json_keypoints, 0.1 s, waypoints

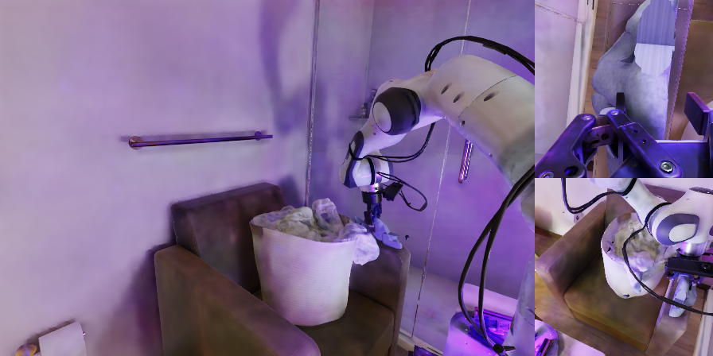R 449 -526 -3, -15 -16 -98, -5 99 -15, 60. Camera 116 532 439, 65 -73 -23, -75 -66 1
{"arm": {"points": [466.5, -507.7, 114.0, 450.7, -565.7, 2.7, 446.5, -487.1, -9.2]}}

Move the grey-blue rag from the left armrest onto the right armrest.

{"arm": {"points": [465.7, -512.1, 115.2, 448.7, -574.8, 5.1, 444.4, -488.2, -8.5]}}
